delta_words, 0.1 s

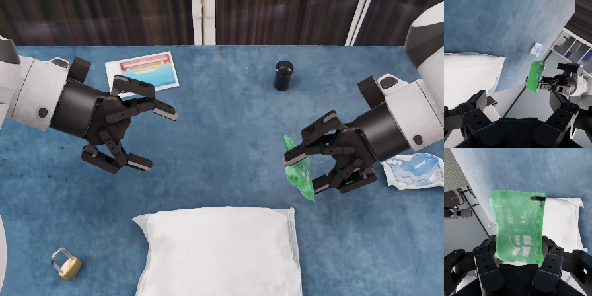R 124 664 322, -82 53 -23, 58 74 -34, 60. L -94 629 359, 87 47 -13, 46 -71 53, 85. Camera 817, 0 88 48, 100 0 0

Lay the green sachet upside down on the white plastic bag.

R left 37 up 14 away 22 tipnear 8 cw 7 tipleft 11 L right 19 down 14 away 22 tipnear 2 ccw 5 tipright 9 close 1
